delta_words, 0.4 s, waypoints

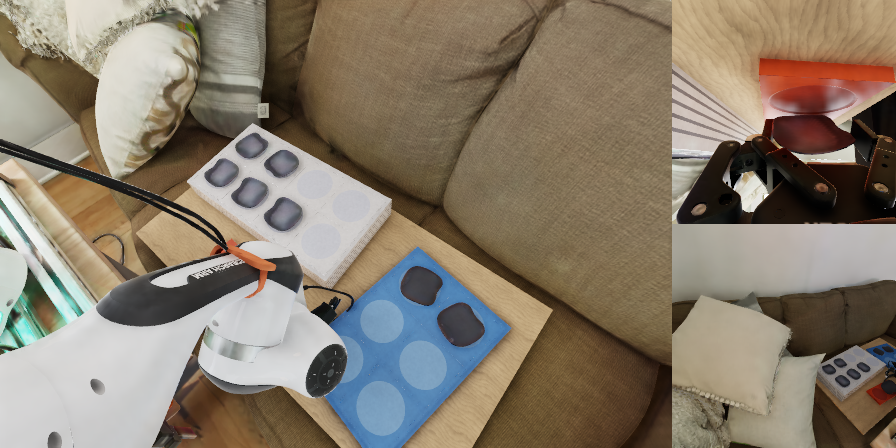R -262 655 244, -59 59 54, -67 1 -74, 78. Camera 880, -9 86 50, 99 11 0

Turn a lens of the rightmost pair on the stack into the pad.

R right 11 down 29 near 7 tipnear 6 cw 1 tipright 5 close 40
